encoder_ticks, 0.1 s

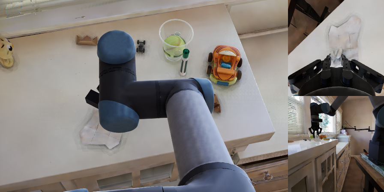R joints -209 -65 105 -130 -90 211, 570 -159 61, -1 0 -100, 86 50 -1, 27. Camera 162 25 1004, 39 -24 -89, -52 -86 0
-325,1310,3248,564,1024,4452,27

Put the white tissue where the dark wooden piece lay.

-324,1315,3252,556,1023,4452,0
